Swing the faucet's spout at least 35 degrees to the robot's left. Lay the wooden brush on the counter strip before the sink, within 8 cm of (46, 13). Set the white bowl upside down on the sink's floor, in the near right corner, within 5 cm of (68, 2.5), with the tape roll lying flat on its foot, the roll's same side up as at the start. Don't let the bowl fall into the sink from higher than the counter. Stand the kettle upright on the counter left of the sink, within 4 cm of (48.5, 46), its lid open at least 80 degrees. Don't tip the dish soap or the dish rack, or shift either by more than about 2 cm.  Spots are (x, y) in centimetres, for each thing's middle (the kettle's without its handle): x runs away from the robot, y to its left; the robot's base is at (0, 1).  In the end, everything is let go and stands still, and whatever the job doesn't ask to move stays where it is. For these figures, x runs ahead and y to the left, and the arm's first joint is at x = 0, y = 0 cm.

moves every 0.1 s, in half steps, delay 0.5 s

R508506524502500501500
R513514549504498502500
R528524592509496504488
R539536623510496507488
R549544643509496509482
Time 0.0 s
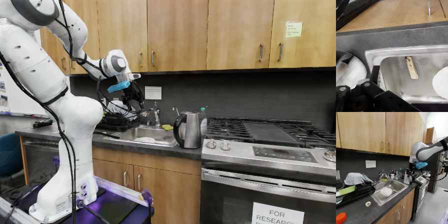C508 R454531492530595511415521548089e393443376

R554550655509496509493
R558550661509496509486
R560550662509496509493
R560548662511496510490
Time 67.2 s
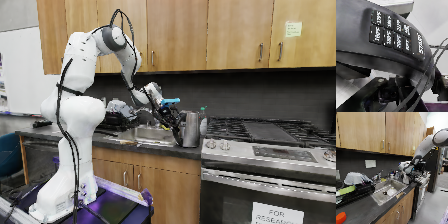C508 R514561487551570450430500429030e429446436

R380420543502480479490
R381422541504478479490
R384426540504478479490
R385428541505474480490
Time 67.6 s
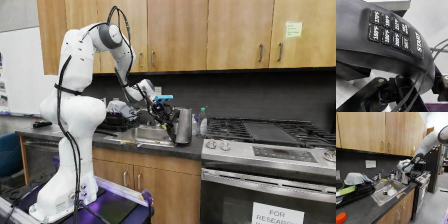C508 R502555493555569453436499424030e424444432

R386430544505470480490
R386432544507466481490
R387432546509462482490
R388434544509460482490
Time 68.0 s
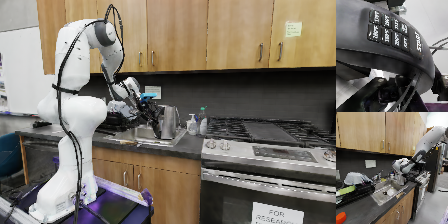C508 R480553501562569462449499414030e418442428

R387436546511456483490
R384438544512454486490
R383440542513450487490
R383442542513448487490
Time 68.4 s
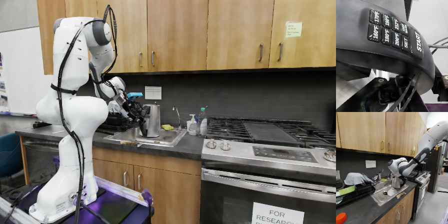C508 R458552508568568475466499406030e413440425

R384442544513448488490
R389442552513448488490
R394444559513450488490
R402448570514450489490
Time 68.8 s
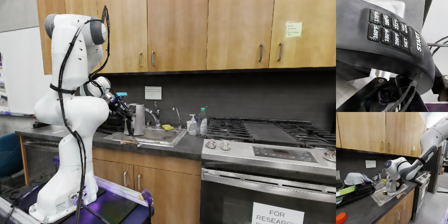C508 R436552514573568493490500400030e409439422

R407452578513452491490
R409456587513452491490
R409462593513454493490
R413464593513458493490
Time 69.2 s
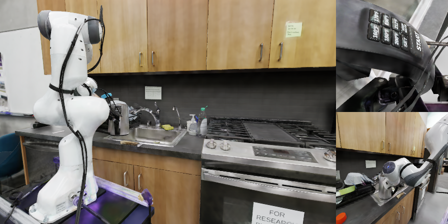C508 R415554518572568514519501402030e405439419

R416462592514462494490
R434456586514472494490
R450452578514480494490
R471448566514490494490
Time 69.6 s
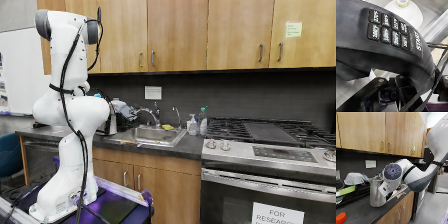C508 R399555525565568534545502411030e403439420

R486444558516496495490
R495442551515500496490
R498440548515502496490
R499440547515504496490
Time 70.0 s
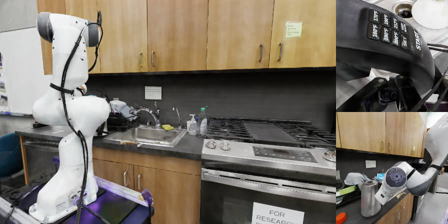C508 R387558532556568547562502422030e402440423

R499440547515504496490
R503446539513504496490
R504460527511504496490
R506478510506504496490
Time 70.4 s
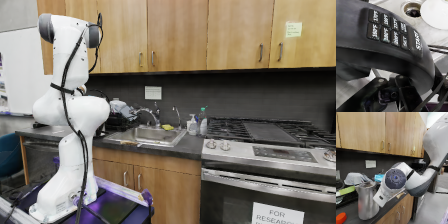C508 R384558534554568549566501425030e402441425

R505494498
R504502493
R502506492
R501506494
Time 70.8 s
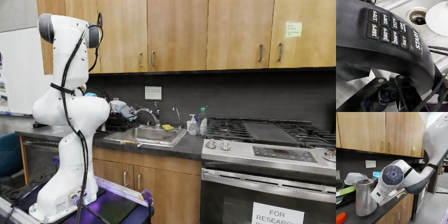C508 R383553539555566552566505425030e402441425

R503506495
R503506495
R502504496
hold
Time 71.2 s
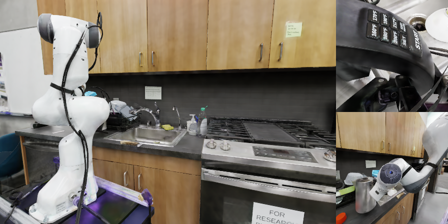C508 R384550540556564552565505424030e402441425

hold
hold
hold
R500516500
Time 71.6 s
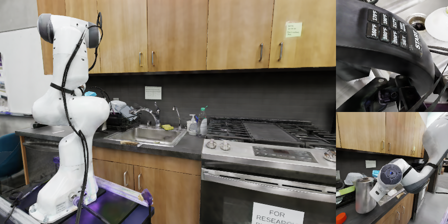C508 R384551540557564552565505424030e402441425

R500532500
R500542500
R497548501
R496546503
R494540504
R494536504
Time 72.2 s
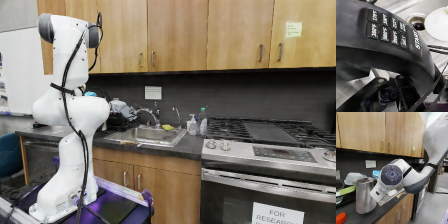C508 R384551539557563553565505424030e401441425

R493532505
R493524505
R493516505
R492508507
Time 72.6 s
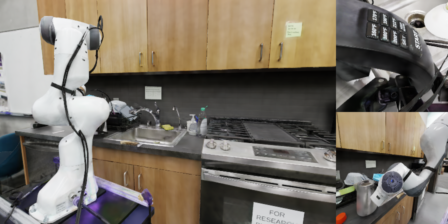C508 R385557539557563552565505424030e401442428

R494504508
R494504508501498503524
R494504508499498502524
R495504506499500502524
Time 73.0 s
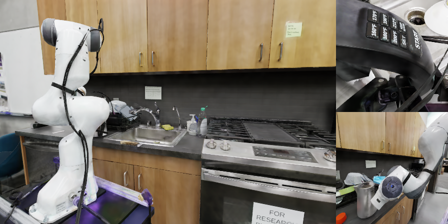C508 R385561538557563552564505424030e400443431

R498510499496498500517
R503524486492498498508
R505532480490498497500
R505532480490498497500
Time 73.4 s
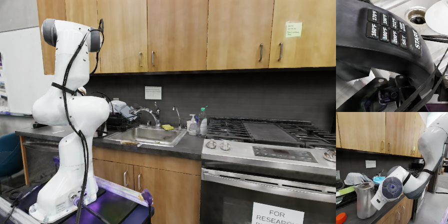C508 R384561539557563553565506424033e400443431

R505530482492498498500
R504522488494500499500
R501512494
R499504497
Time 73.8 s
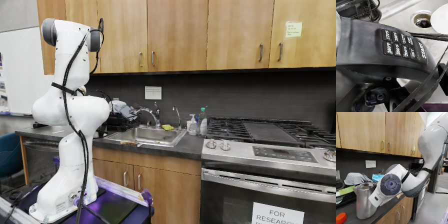C508 R383558542556562555564509424053e400443431

hold
hold
hold
hold
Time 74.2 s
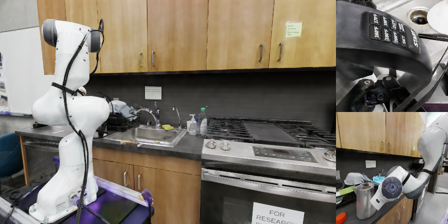C508 R384562540557563553565506424053e400443432

hold
hold
hold
R492486494
R482476487
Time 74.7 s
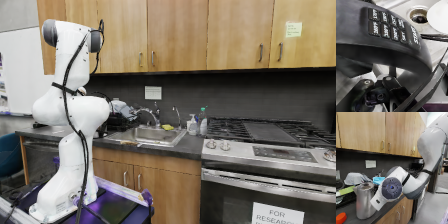C508 R384562539557563553565506424053e400444432

R467458472
R455442460
R451428451499498497500
R456420444
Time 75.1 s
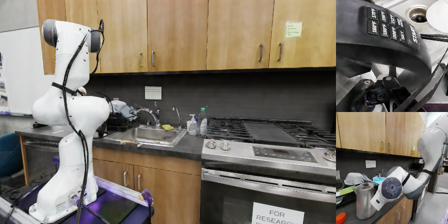C508 R384562539557564552564505424053e400443432

R469404455489490499511
R480390468479482503511
R493370487467474508522
R496356503458466512513
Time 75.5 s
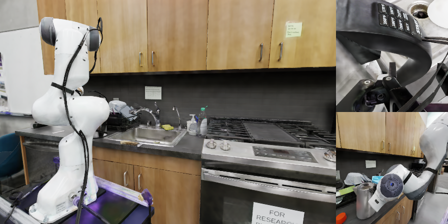C508 R378559536555566552565506424053e400442428

R496364525453462517524
R494378539451460518515
R480424562449458517512
R469464579447458516505
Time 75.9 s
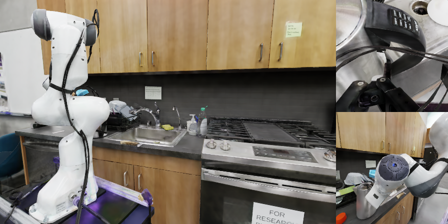C508 R371546531551571549569501427064e401439418

R457504599443460516500
R447532614441460515500
R442546628438462516500
R440550633438462516500
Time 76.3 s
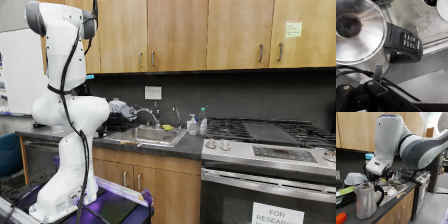C508 R369524534534586539582494443087e404437410

R451554610451470513500
R464558585463480511500
R478554552477490506500
R487544525483496503500
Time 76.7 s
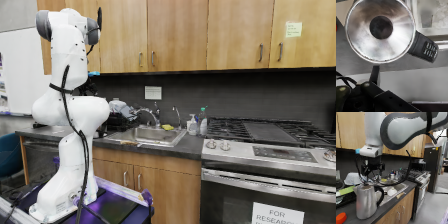C508 R363519545519596522593490465089e403441423

R495528506488500501500
R499516497491500500500
R504512493491502500500
R506512492491502500500
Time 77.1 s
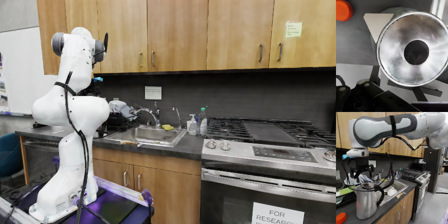C508 R357526559511599504598490482089e398452447

R506514492492502498500
R506516492492502498500
R506514496494502499500
R505510498
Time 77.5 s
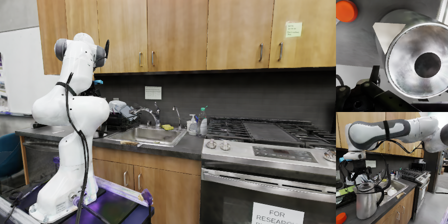C508 R355529562510600502598491484089e397456452

R504504502
hold
hold
hold
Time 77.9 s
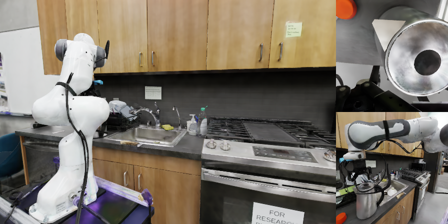C508 R355530561510600499598490484089e397457453

hold
hold
hold
R505510498501498498500
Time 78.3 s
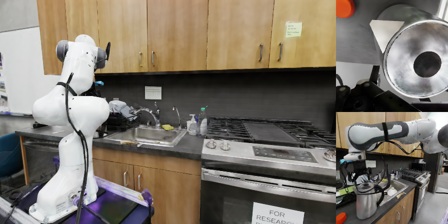C508 R356531561509600498598490484089e398458454

R508520497501494498500
R508530497501490498500
R511536496501488498500
R510538498503486499500
R509536500504486500500
R509530500504490502500
R509524500504492502500
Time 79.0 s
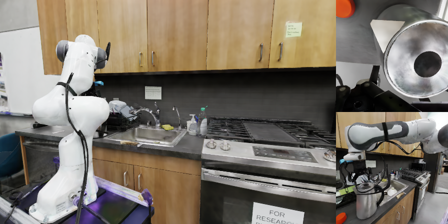C508 R356531561510599497598490484089e398458454

R509518500504494502500
R509516500504494502500
R510514498504494502500
R512512499504494502500
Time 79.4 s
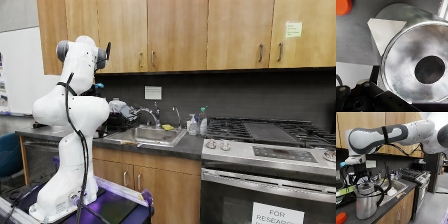C508 R357536561511599497599489488089e398458454

R514508498504494500500
R517508497504494500500
R520508496e521488490
R522508496e522488491
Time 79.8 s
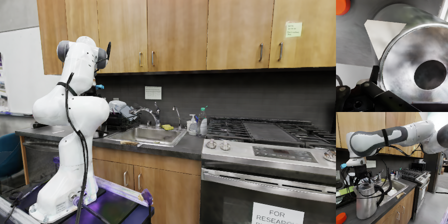C508 R357538561511599497599489489089e398458454

R525508495
R525508495503498499500
R526508493
R529506492503498495500
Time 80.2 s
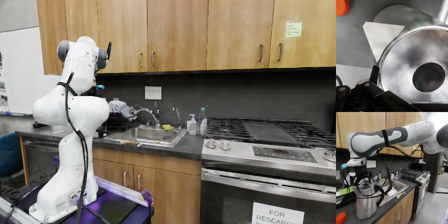C508 R358538561511599498599489489089e399458454

R529504492503498495500
R527500491503498495500
R528500489
R525500490
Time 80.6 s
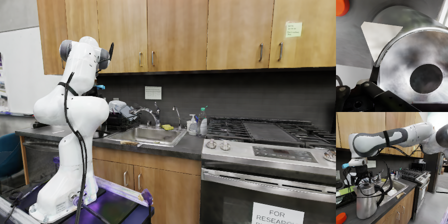C508 R359538562509600498599490490089e401458455

R525500490
R523500489
R523500489
R523500489
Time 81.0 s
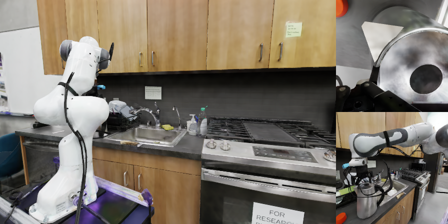C508 R360538562510599498599490490089e401458454

R521502488
R516504490
R509504491
R505506494
R501506498
R501506498
R500506500
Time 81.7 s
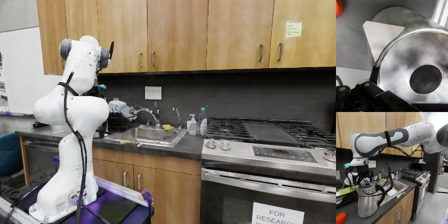C508 R362538562511599499599489490089e402457453

R501506498
R503498499
R503490499
R503484499502500501500
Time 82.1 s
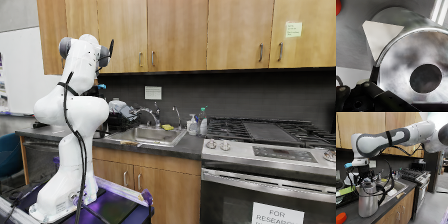C508 R363538561512599500599488490089e402455452

R504476500
R504470500504500500500
R503464504
R500464504
R498468504
R491474504
R482478504
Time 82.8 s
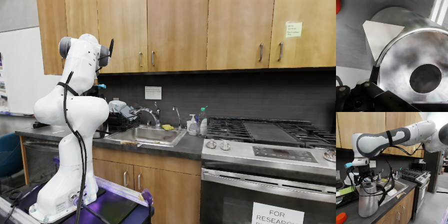C508 R363537560512599500599488491089e402455452

R471482504
R462482505
R459482506499500493500
R461482507499498484500
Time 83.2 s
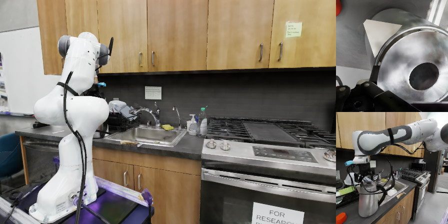C508 R364534561512599502599488491089e402454450

R460484509499498475500e465542543
R457488514497498470500e456554552
R458492517496500469500
R458496521496500469500
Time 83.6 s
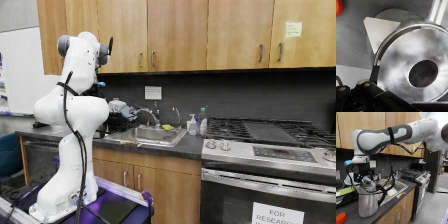C508 R363533560513599502599487492089e402454450

R460498522496500469500
R462498521497502470500
R470502520498504477500
R477506520500506487500
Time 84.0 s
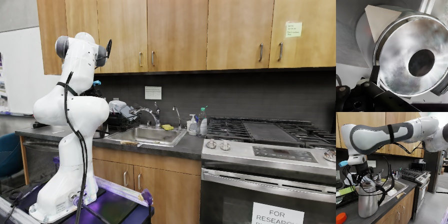C508 R361531558528596502596472498089e398456451

R484510519501506494500
R492510516501508498500
R494510513502508501500
R495510511502508501500
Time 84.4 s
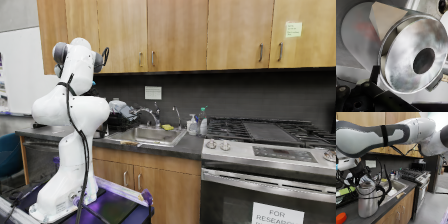C508 R359530558545589502589455504089e392462456

R488508510501506503500
R487508509501506503500
R485506508501506503500
R483506507501506503500
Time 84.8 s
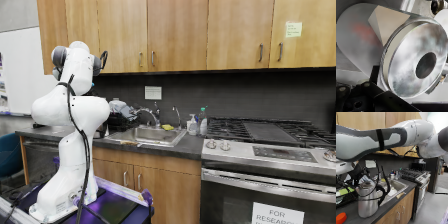C508 R360532559549587501587450504089e389465458

R483506507503506504500
R483506507503506504500
R483504507503506504500
R483502507
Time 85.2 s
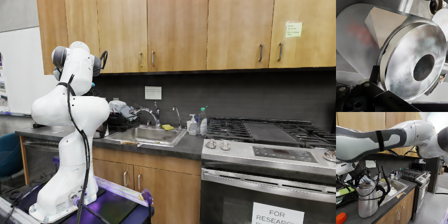C508 R361532560550587501587450504089e389465458

R486498506
R487498503
R494498499
R497498496
R500498496
R502500496
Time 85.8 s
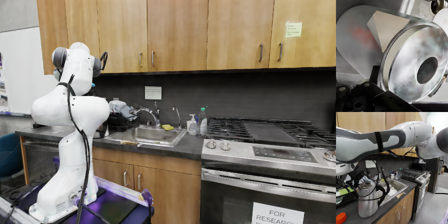C508 R360533561549587501587451502089e389466459

R500500496
hold
hold
hold
